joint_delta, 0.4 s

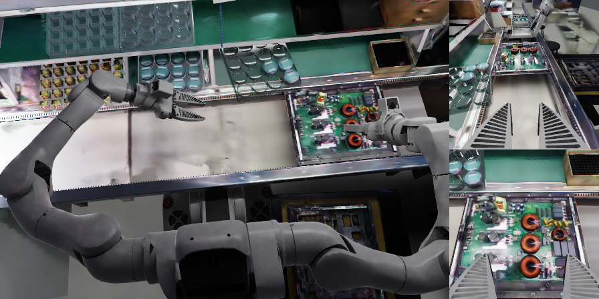R joints -126 -69 64 -111 85 -73 -4, 385 -538 143, 44 0 -90, 0 -100 0, 118. L joints 11 62 70 -99 -44 13 -61, 475 21 195, -6 -82 -58, -100 7 0, 45. Camera -28 -30 1252, 32 -2 -95, -10 -100 -2

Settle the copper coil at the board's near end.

done
